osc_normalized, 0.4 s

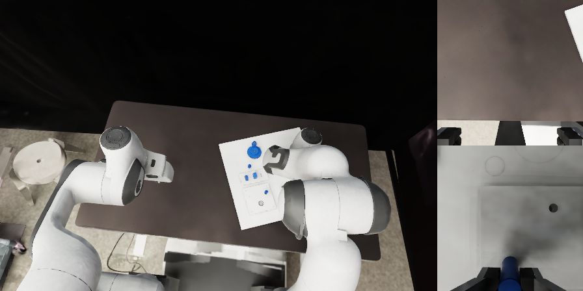R 526 -270 51, 0 0 -100, 33 -95 0, 15. L 332 253 310, 1 0 -100, -1 -100 0, 78. Camera 40 1 1189, 44 3 -90, 10 -100 1

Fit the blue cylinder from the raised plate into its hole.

[-0.132, 0.097, 0.255, 0.000, 0.000, 0.000, 0.83, 0.000, 0.000, 0.000, 0.000, 0.000, 0.000, -1.00]
